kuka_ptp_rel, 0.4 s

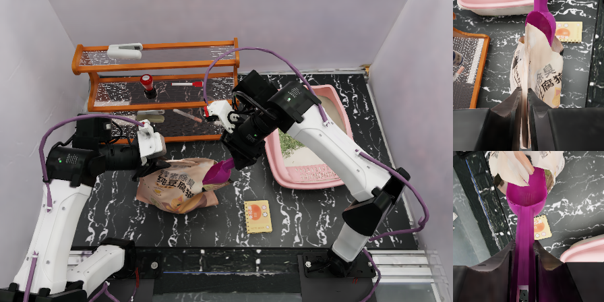R joints 45 99 112 -80 -25 -18, 202 -15 266, -3 54 -84, 93 -28 -22, 20. L joints -8 57 70 -64 53 55, 192 162 278, 27 -84 -47, -96 -21 -18, 7. Camera -166 10 934, 51 1 -86, 0 -100 -1

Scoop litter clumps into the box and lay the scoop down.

R: PTP_REL {A1 0.22, A2 1.99, A3 0.88, A4 0.52, A5 -0.74, A6 0.62}
R: GRIP(0.0)
L: PTP_REL {A1 0.24, A2 0.14, A3 0.09, A4 -0.18, A5 0.15, A6 0.29}
L: GRIP(0.0)
